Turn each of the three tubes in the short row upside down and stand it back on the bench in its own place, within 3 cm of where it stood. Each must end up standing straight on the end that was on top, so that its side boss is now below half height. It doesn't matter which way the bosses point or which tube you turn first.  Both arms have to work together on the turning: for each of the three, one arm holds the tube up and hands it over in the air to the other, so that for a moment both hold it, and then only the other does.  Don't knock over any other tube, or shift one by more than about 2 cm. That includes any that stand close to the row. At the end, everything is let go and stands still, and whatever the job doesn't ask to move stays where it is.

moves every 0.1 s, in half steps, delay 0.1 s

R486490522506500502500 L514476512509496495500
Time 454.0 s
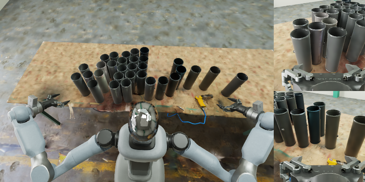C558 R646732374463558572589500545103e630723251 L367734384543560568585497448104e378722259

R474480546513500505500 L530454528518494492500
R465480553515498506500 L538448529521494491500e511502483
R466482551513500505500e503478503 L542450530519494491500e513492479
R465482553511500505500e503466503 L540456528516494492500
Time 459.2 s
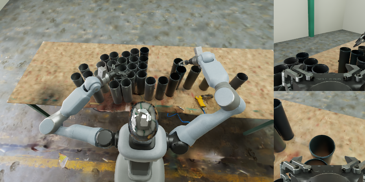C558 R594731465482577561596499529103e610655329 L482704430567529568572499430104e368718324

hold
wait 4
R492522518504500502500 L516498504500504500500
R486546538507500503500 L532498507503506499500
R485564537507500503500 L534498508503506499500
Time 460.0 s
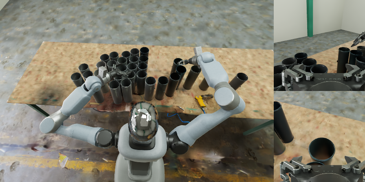C558 R592735471481573565596498529103e609656333 L486704431569528567569499428104e369717327

R486562538e482510544 L532500507500506500500
R483560541501500503500e473510554 L533496509503506499500
R488556540 L531496509503506499500
R494554536 L538498507503508499500e511480526
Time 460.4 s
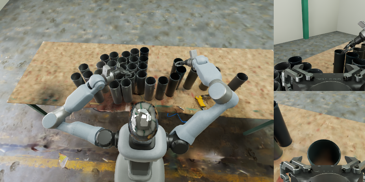C558 R590745478480572566596499529103e607660341 L493703432572527564566499425104e370716333

R488546538 L546496510505508498500e513476531
R494528524500500500460 L550494510504510500500
R500510506500500500460 L551496508504510500500
R500502500500500500460 L550494510507510499500
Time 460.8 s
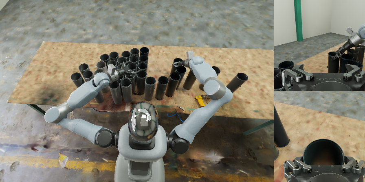C558 R589751483481572567596499529087e605663347 L503703434577524559561501421104e373714340

R498502499500500500460 L552498506505512498500
R498502499500500500460 L549498507505512498500
R498502499500500500460e488492504 L549498507505510498500e519480532
R498476504e483486499 L551498508505512498500e521478533
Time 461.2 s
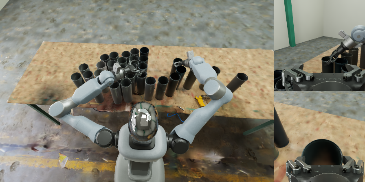C558 R589751483481572567596499529087e605662347 L515703435582520553554503416104e378713349

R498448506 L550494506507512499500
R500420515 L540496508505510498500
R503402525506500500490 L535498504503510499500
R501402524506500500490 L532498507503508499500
